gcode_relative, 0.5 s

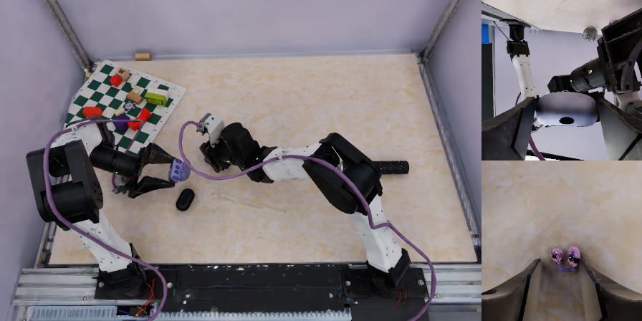R 367 131 22, 52 70 -50, 80 -60 -2, 39. L 255 221 125, -10 -82 -57, 99 -6 -10, 65. Camera -156 10 960, 47 3 -88, 0 -100 -4

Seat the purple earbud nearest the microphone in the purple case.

T1 G91 G1 X1.3 Y1.6 Z-9.5 A0.1 B0.2 C0.6 S40.0
T2 G91 G1 X0.0 Y0.0 Z0.0 A0.0 B0.0 C0.0 S23.7
